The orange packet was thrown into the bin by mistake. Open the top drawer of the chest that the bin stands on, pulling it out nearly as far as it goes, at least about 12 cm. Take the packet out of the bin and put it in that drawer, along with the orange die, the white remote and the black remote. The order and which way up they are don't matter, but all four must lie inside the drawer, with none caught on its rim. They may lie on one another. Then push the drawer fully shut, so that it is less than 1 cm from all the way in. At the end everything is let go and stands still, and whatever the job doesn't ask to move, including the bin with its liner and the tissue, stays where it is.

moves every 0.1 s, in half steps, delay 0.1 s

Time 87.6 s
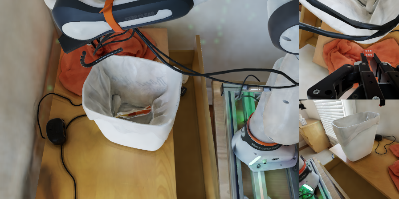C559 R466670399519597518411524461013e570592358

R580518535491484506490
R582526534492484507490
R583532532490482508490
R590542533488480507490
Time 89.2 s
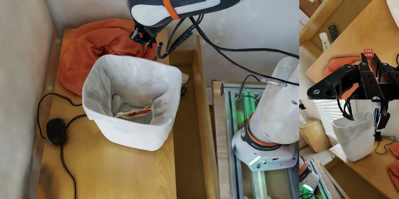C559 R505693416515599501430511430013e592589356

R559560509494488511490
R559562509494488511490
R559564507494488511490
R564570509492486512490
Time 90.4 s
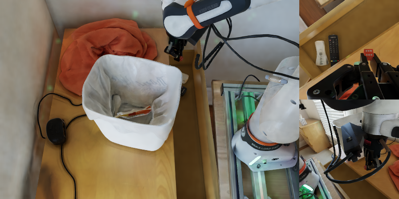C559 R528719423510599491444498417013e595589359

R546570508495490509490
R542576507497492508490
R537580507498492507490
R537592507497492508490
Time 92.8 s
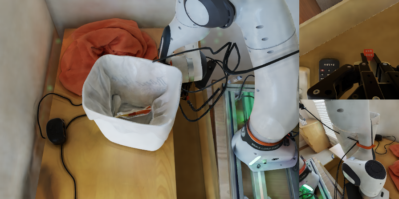C559 R541790423508599487453493412013e545620397

R510552515508500499490
R508544516508500499490
R508536514508500499490
R510524513506500500490
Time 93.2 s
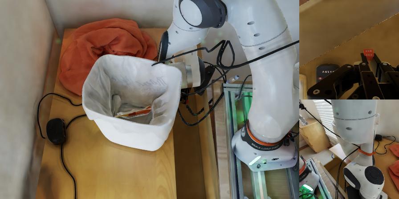C559 R541798423509599488453493412013e543628403

R510518513506500500490
R510514515506498500490
R510514515508498499490
R510516513508498499490
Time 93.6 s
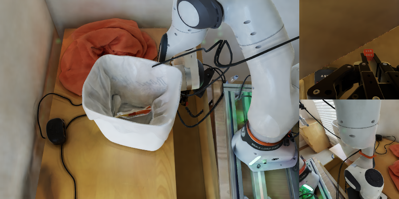C559 R541802424509599488453494412013e543632406

R511518513508498499490
R511512511506498500490
R510506513506498500490
R510500513506498500490
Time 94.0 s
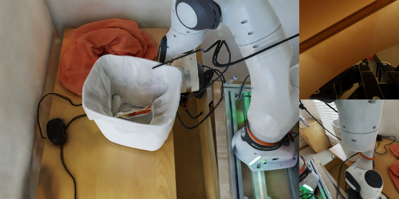C559 R541804423509599488453494412013e542634407

R508496514506498500519
R509494512506498500519
R509494512506498500519
R510494509506498500511
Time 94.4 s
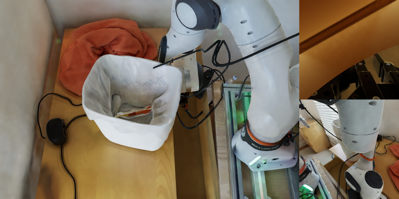C559 R541805425509599489453495412026e542634407

R510496503
R507496497
R507496495
R502496495
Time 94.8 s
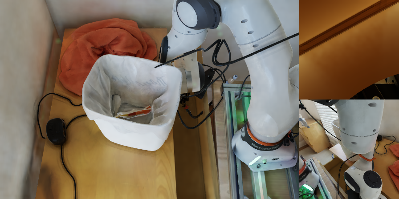C559 R542804426509599492454497412033e543635408

R499496498
R497496499
R498496501
R498496501
R498496501
R498496501
R498496501
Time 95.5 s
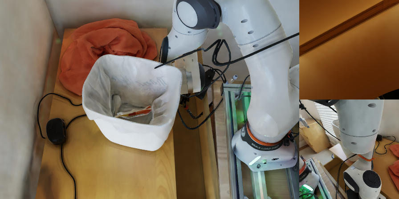C559 R543804425509599492454497411033e543634408

hold
hold
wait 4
R497456499
R496414500
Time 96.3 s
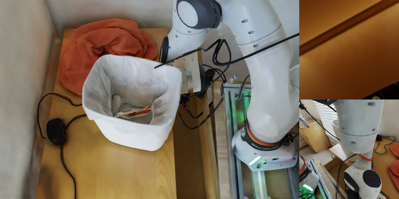C559 R542804425509599492453497412033e543631406

R493372498
R492344497
R490326491494500502500
R490318485490500506500
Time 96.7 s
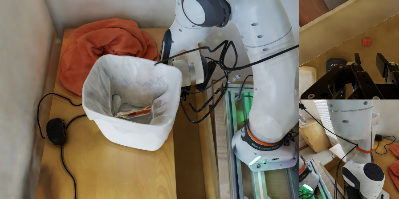C559 R542790427509599493453498412033e546621398

R491316482488502507500
R492316484488502509500e629372376
R482318481490496508500
R466322475492490507500
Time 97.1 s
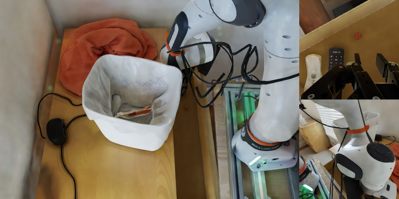C559 R541765427507599488454493412033e559602382

R446328466495484509500
R433334462497480508500
R431336461498478507500
R432336464500476504500
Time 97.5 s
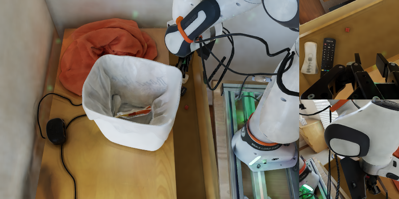C559 R534741423507599486462490408033e579592368

R434336468503478501500
R433334473504478500500
R433334471504478500500
R433334471504478499500
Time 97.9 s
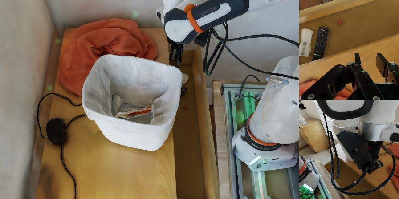C559 R526719417507599488473490404033e596589359

R433336466504476499500
R432338464504476499500
R429342457504476499500
R429346451503476497500
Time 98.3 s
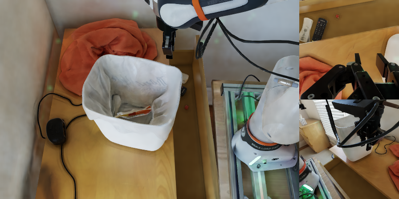C559 R517696412509599491484493402033e605590354

R422360434503474497505
R416374417501472497505
R420414407501476497500
R425448403499480496500
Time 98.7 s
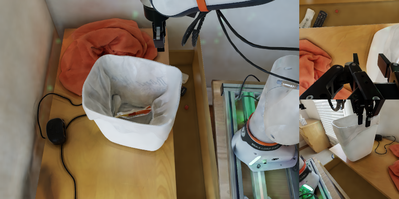C559 R508675401511599497498497400038e608591352

R431474401497482497500
R443488421494486496500
R443498421492488497500
R442504418492488497500
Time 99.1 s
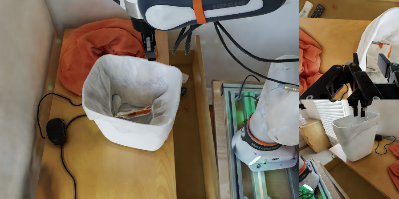C559 R502673390512599500506500400038e606590352

R439508412492488497500
R445506425493490498500
R447506431493492498500
R448504439493492498500
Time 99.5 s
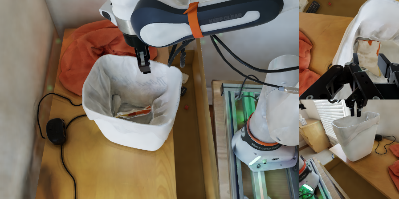C559 R499675381514599501510500401038e604590352

R448504443492494501500
R448502445492494501500
R450502451492494501500
R453500456493496503500
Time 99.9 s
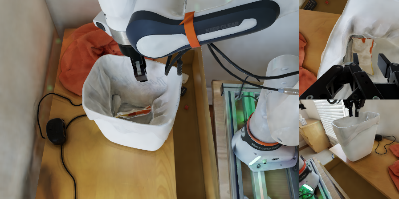C559 R496677375515599502513500401038e602590352

R454500460493496503500
R457500461493496503500
R457500461492496501500
R456500459492496501500
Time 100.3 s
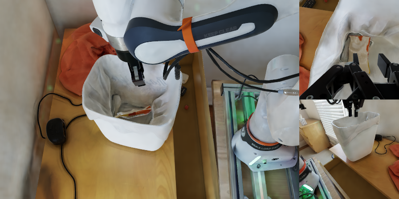C559 R495677372515599502514500401038e601590352

R458498465492496501500
R460498469493498503500
R464496473493498503500
R464496475493498503500
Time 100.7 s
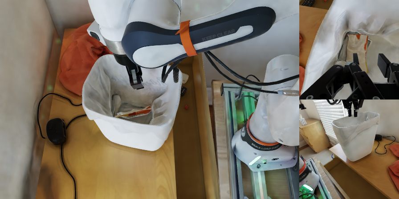C559 R494678370516599503515500401038e600589352

R465496477493498503500
R465496477493498503500
R470496479492498501500
R478498487
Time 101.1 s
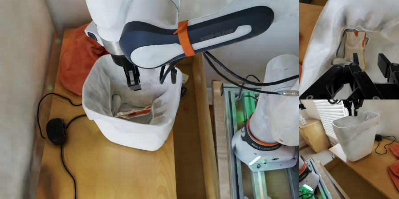C559 R491677368514599500515498401038e598589352

R487500494
hold
R503500503
R507498502
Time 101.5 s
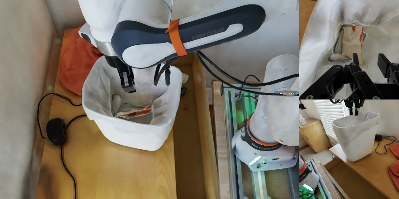C559 R488677367515599499515497401038e596589352

R510498503
R510498503
R510498503
R509498501
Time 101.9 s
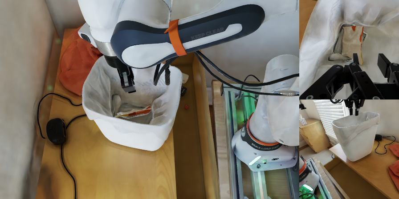C559 R488677367515599499516497401038e596589352

R509498501
R508498499
R508500499
R506502500
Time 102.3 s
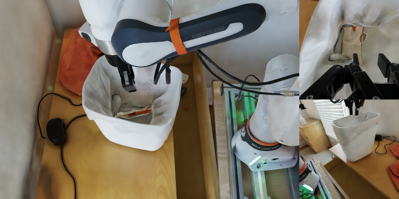C559 R489677368515599499516496401038e596589353

R504502500
R502504499
hold
hold
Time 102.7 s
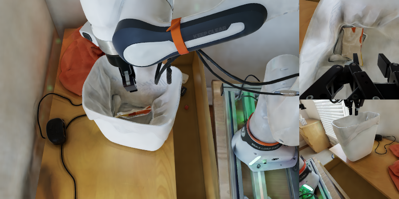C559 R490677368515599499516496401038e596589352

hold
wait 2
R502530499500500506500
R506560500500500511500
R509580501499502513500
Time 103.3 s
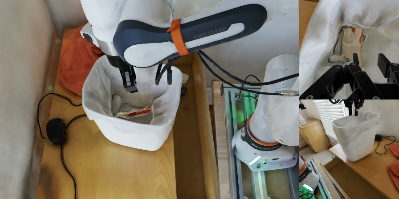C559 R490679367514599499516496401038e597589352

R512594502499502513500
R512596502500500511500
R509578501499500509500
R506578500500500506500
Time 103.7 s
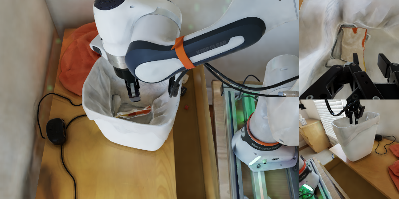C559 R491692367510599498516496401038e598589352

R503582501
R498568501
R496572501
R494572502
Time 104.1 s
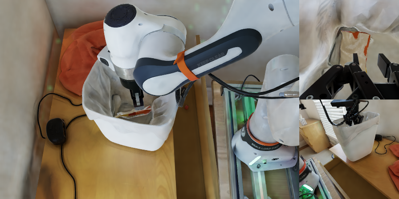C559 R493702367509600498516497401038e597589353

R494574502
R494574502
R492562501
R492548501
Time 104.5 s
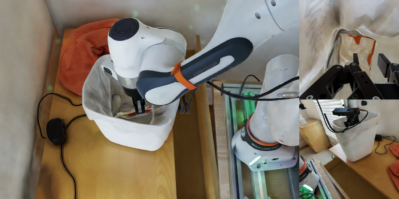C559 R494712367508600498516497401038e593589353

R490530502
R488516503
R488508503
R488506503
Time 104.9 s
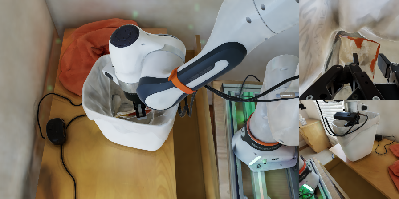C559 R495716367509600498516497401038e590589353

R488506503
R488506503
R492506501
R494504502
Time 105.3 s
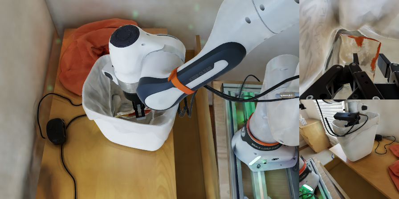C559 R494717367508600498515497401038e590589353

R496502501
R496500501500500500463
R496498501500500500463
R498498501500500500465
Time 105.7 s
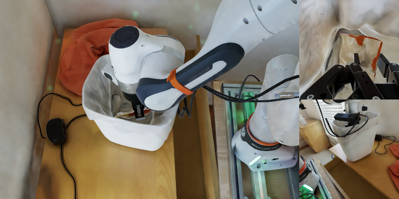C559 R493717367508600498516497401031e589589354

R498498501500500500475
R502500499500500500480
R502500499499500498482
R502500499499500498482
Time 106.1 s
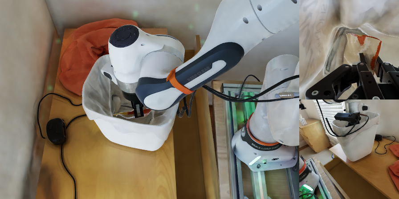C559 R493717367507600498516497401018e589589354

R502500499499500498483
hold
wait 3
R500466500
R496434501
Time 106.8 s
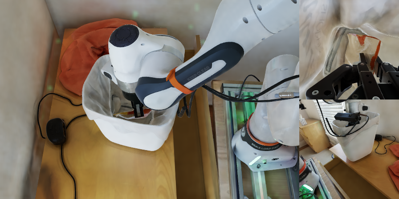C559 R493717367507600498515497401017e589589354

R492394501
R490364502
R493340503
R494328502
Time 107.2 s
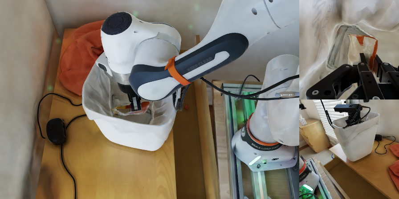C559 R491705367510599497516496401017e593589353

R495324504
R493324505
R491328506
R490330506
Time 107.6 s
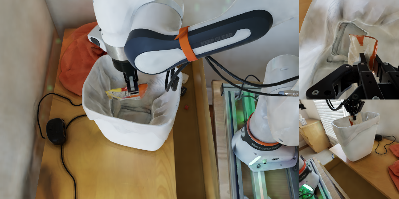C559 R490680367509600497516496401017e601589352

R505346535505506502490
R519362564508512503490
R522408560508512503490
R519448548507508502490
